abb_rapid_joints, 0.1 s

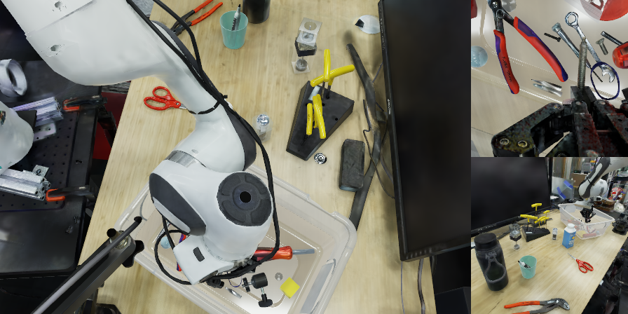R joints -5 37 -27 -112 16 139 64, 494 -325 50, -14 -5 -99, 95 -29 -12, 7. Camera 517 -466 815, 3 45 -89, 100 -6 0
MoveAbsJ [-4.6,36.6,-27.2,-112.0,16.0,139.4,64.0], vmax, fine, tool0;
g_MoveTo 7.1;

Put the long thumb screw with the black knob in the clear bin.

MoveAbsJ [-7.1,39.8,-24.7,-109.8,18.8,142.3,62.1], vmax, fine, tool0;
g_MoveTo 0.0;
